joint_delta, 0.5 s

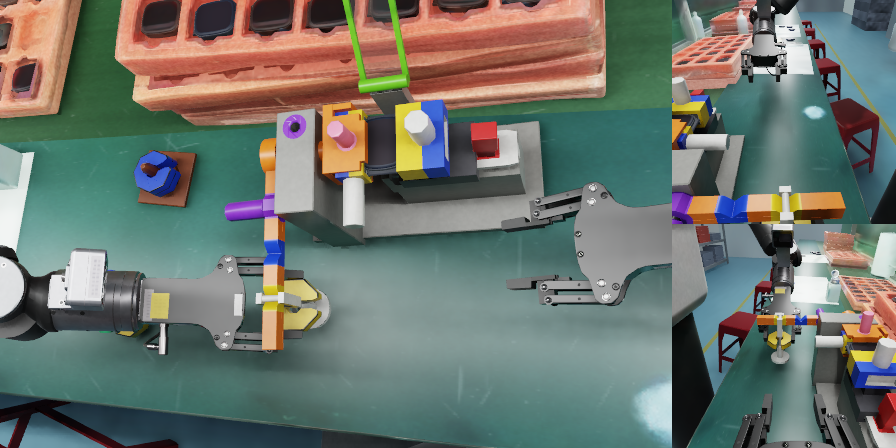R joints 59 76 -108 -94 61 -42 60, 247 -154 160, -10 97 -21, 99 10 0, 39. L joints -14 76 69 -116 -31 -16 -28, 205 71 100, 6 -90 -43, -100 -7 0, 50. Camera 149 -197 696, 21 34 -92, 8 -94 -34

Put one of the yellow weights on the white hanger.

R500500500500500500500501 L510446514574529473501480
